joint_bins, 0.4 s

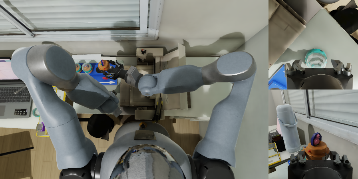R joints -144 -71 85 109 97 20 24, 462 220 206, 46 83 -31, 86 -51 -9, 64. L joints 116 80 -44 -132 -39 38 9, 312 230 30, 25 23 -94, -67 75 0, 80. Camera 145 9 1002, 22 5 -97, 1 -100 -5

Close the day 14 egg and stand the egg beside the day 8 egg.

128 128 128 128 128 128 128 57 134 128 129 132 129 129 126 198
